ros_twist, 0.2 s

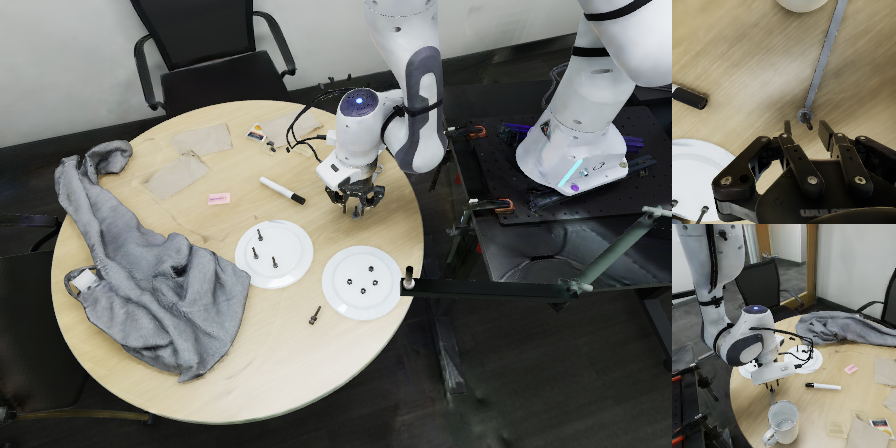R 406 -59 41, 0 0 -100, -95 30 0, 40. Camera 546 524 925, -9 -53 -85, -99 16 0

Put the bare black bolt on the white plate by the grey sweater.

twist: {linear: {x: -0.002, y: -0.002, z: -0.002}, angular: {x: 0.00, y: 0.00, z: 0.00}}
gripper: {position: 0.040}
